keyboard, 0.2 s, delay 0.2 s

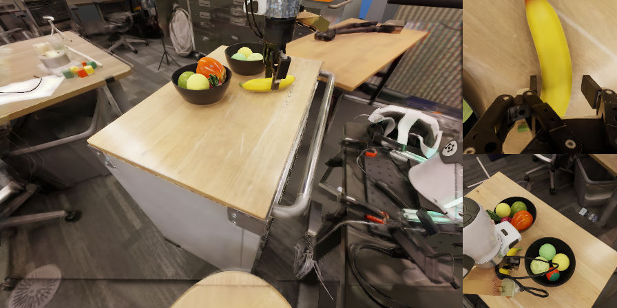R 117 277 542, 1 100 1, 19 1 -98, 56. Camera 305, -1 74 67, 100 2 0

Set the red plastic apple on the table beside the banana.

> a4 r27 w1 e1 z31
